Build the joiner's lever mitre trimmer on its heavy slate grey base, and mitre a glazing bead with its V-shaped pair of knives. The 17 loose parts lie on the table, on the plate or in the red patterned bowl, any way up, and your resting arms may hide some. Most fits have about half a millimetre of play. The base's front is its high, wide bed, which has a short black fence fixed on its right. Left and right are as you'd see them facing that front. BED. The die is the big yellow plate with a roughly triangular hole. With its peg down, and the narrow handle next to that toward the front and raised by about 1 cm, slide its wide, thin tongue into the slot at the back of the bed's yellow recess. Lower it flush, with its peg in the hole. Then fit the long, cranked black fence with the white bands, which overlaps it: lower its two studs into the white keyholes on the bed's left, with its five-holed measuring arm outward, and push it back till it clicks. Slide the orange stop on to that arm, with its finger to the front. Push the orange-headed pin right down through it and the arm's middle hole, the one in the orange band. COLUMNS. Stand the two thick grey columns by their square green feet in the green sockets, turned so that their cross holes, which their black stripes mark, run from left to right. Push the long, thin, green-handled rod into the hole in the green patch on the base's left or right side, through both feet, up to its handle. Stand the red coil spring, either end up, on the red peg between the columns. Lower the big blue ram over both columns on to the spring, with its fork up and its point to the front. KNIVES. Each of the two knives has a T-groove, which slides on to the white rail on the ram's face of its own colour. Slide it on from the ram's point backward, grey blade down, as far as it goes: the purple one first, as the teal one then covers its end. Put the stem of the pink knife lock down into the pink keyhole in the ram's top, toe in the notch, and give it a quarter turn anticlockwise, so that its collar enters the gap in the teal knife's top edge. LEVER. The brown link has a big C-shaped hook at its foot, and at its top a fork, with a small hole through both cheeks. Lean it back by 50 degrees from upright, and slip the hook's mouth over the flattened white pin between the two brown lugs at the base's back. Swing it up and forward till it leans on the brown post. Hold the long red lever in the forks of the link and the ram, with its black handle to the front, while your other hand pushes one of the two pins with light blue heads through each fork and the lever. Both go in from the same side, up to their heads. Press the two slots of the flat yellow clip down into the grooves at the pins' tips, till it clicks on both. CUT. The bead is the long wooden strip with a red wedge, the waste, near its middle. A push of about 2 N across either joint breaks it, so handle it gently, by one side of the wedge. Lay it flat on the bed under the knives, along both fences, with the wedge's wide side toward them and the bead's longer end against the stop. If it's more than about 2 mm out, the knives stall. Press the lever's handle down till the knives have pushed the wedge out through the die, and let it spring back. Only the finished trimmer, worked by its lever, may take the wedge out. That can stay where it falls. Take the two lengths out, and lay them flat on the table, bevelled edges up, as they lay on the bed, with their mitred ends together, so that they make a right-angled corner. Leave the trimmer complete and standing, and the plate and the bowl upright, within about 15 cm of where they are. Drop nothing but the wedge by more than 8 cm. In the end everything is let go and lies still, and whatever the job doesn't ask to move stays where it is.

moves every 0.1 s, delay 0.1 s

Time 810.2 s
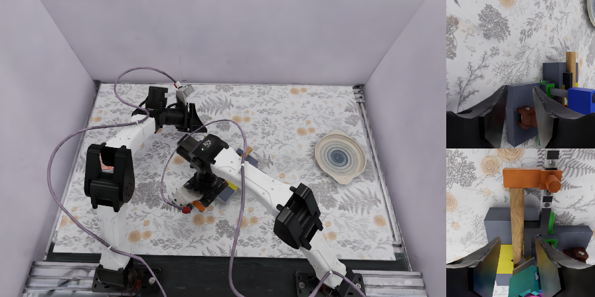C563 R489703317484597479422500562042 L483706378582550528557434451032

R500497500
R500498500
R500498500
R499498501
R499498501
R499498501
R499498501
R500498501
R500498501
R500498501
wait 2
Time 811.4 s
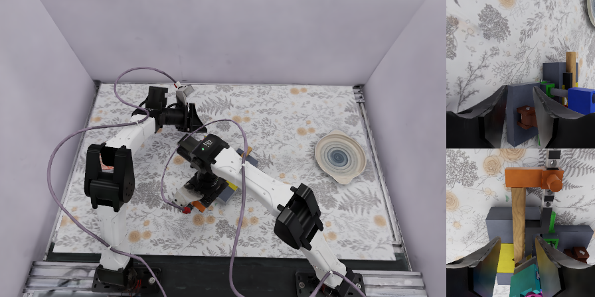C563 R489703317484597479422501562042 L483706378582550528557434451032

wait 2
R497506499
R494511497
R493516497
R493520498
R492521498
R491520498
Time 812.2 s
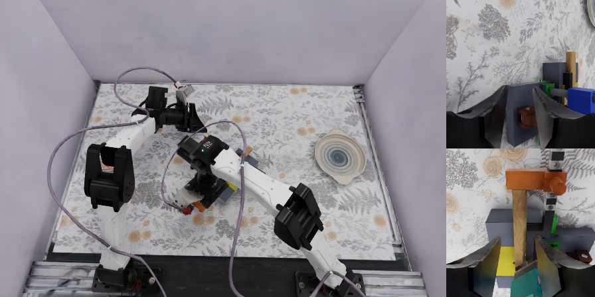C563 R489705316485597479422501562042 L483706378582550528557434451032

R492519497
R493519497
R495518497
R496517497
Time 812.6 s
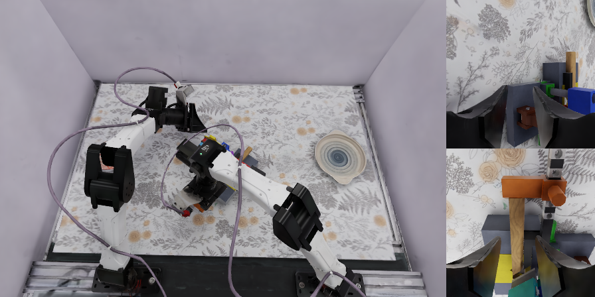C563 R488708316484597479421500562042 L483706378582550528557434451032

R496515497
R497514496
R497512496
R498511496
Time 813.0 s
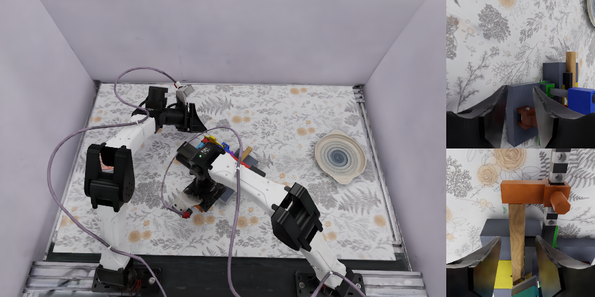C563 R488711315485597479422501562042 L483706378582550528557434451032

R498508497
R498506497
R497504497
R497503497
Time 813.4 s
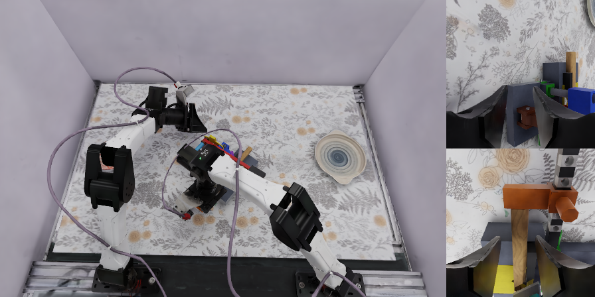C563 R488713315485597479422502562042 L483706378582550528557434451032

R497503498
R498503497
R498503498
R499502499
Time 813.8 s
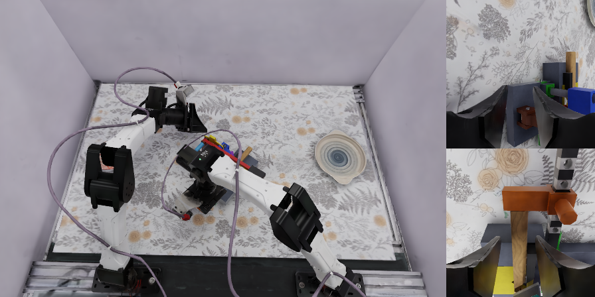C563 R488713314485597479422501562042 L483706378582550528557434451032

hold
hold
hold
hold
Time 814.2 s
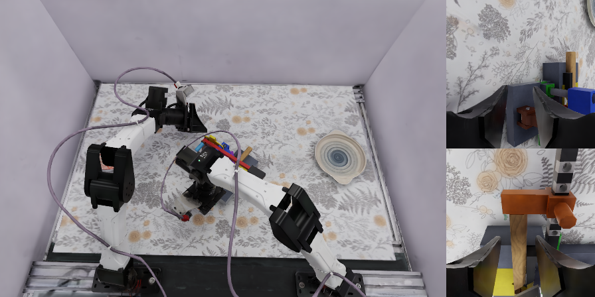C563 R487713314485597480422501563042 L483706378582550528557434451032

R500500500500500500460
R500500500500500500460
R500500500500500500471
R500500500500500500484
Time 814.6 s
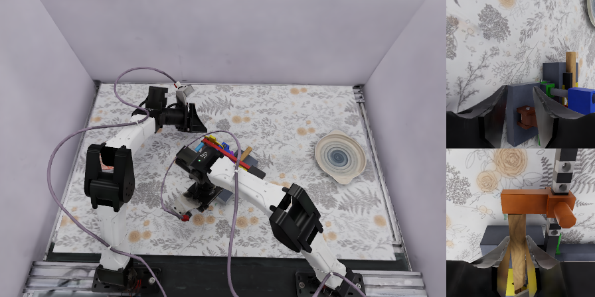C563 R487713314485597480422501563017 L483706378582550528557434451032

R500500500500500500484
R500500500500500500484
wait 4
R504500500
R507500501
R510499499
R512498498
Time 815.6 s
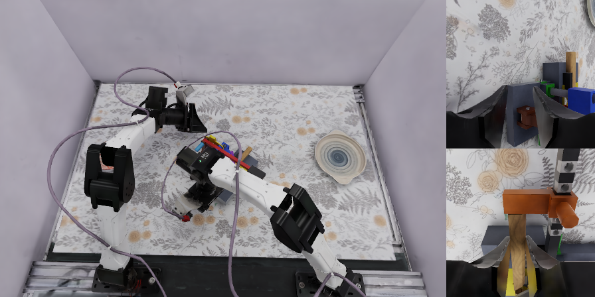C563 R488713314484597480422501563017 L483706378582550528557434451032

R513494496501501500490
R513491495501502501490
R511486492501506501490
R509482490501509501490
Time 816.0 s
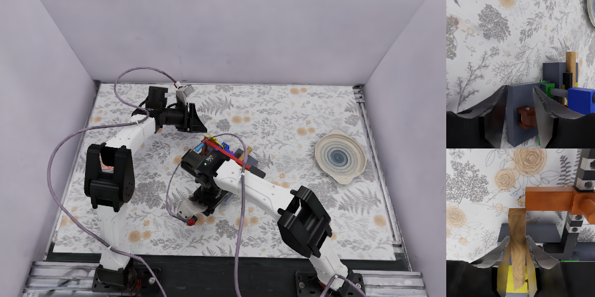C563 R492712311485597479423502563017 L483706378582550528557434451032

R507478490500516501490
R506476491500521501490
R503477492499525500490
R502478492499527500490
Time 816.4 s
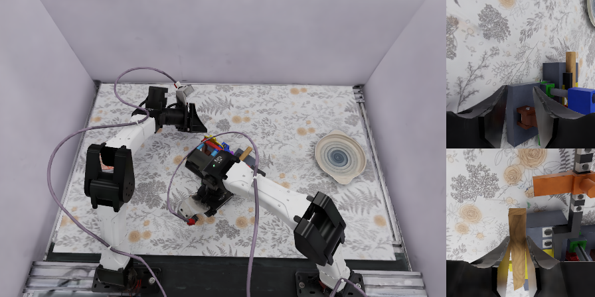C563 R495704308481597483432499574017 L483706378582550528557434451032

R501480494498528499490
R501479495498528499490
R501476497499529499490
R500471499500529500490
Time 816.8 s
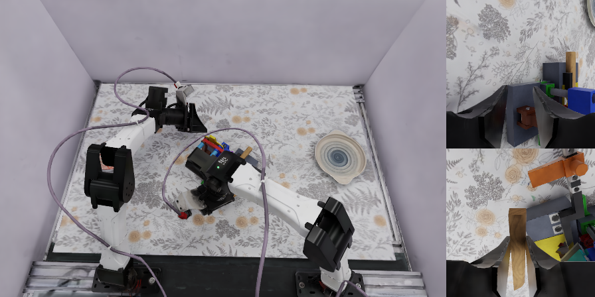C563 R496698306478597488453500588017 L483706378582550528557434451032

R503467502500529501490
R505466504500529501490
R508466505499529500490
R510466506499530500490
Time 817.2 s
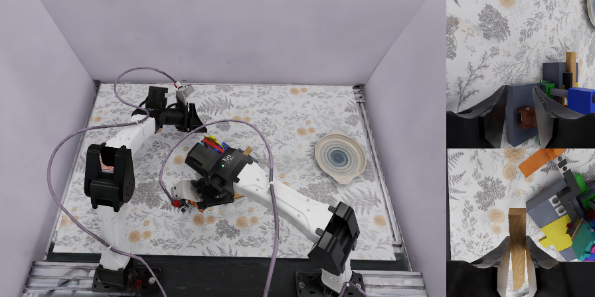C563 R496690306475597495477499597017 L483706378582550528557434451032

R514466507499530499490
R518466510499530499490
R523467515499530499490
R526468518499530499490
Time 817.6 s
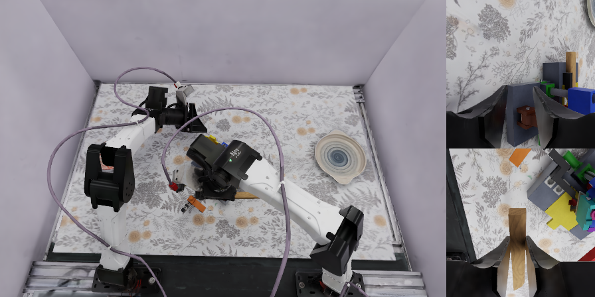C563 R498680307474596501502499600017 L483706378582550528557434451032

R531474521499530499490
R534477524499529499490
R537484528500529499490
R538486532500528499490
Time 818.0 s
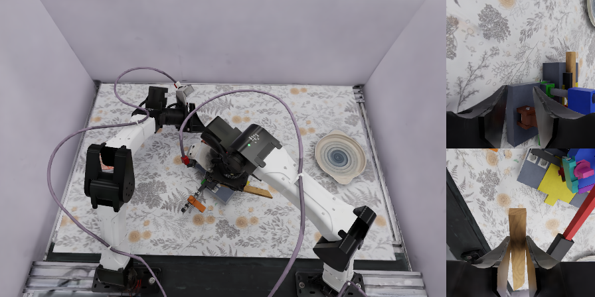C563 R507673313475596507530501595017 L483706378582550528557434451032

R527491525501520499490
R526493526501519500490
R526496529501519500490
R524497527500517500490
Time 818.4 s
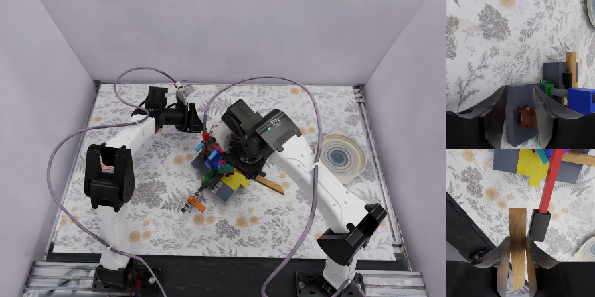C563 R516671320478597512550500587017 L483706378582550528557434451032

R527498532501518500490
R528500536501519500490
R524504533500517499490
R526508537500518499490
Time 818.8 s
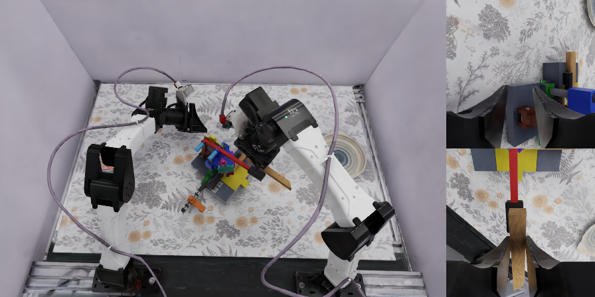C563 R525668327479596518564500577018 L483706378582550528557434451032

R526514540499519498490
R523517538498517498490
R524521541498518498490
R524524541499519499490
